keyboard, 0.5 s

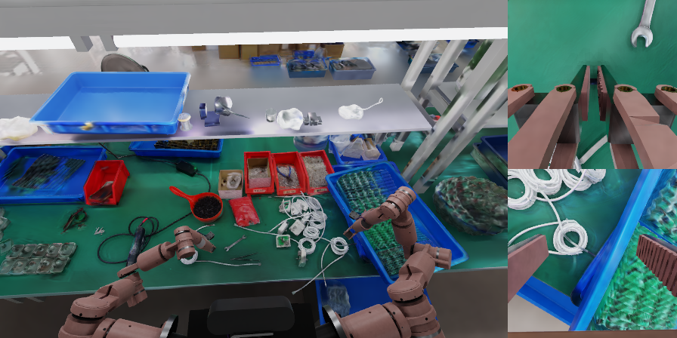R 424 1007 518, 0 95 32, 73 -22 65, 81. L -194 1178 498, 20 95 22, 74 0 -67, 7. Camera 1200, 0 77 64, 100 0 0

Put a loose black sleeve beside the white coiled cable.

L> f2 z14
